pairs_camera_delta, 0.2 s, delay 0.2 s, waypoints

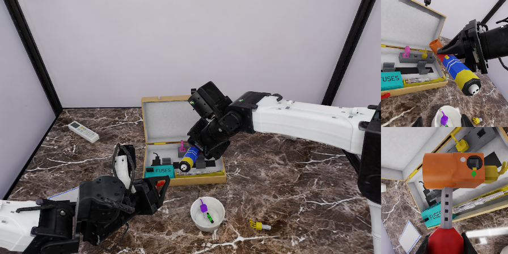R 19 59 727, -35 36 87, 74 67 2, 30. L -72 128 603, 55 -30 78, 76 -20 -62, 41. Camera 663, -1 -76 -65

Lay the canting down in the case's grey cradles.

R: position x=-8 y=-15 z=+16 rotation rx=+10.3 ry=-14.5 rz=-16.0 grip=-12 | L: position x=+29 y=+9 z=+26 rotation rx=+12.4 ry=+14.7 rz=+14.1 grip=-7
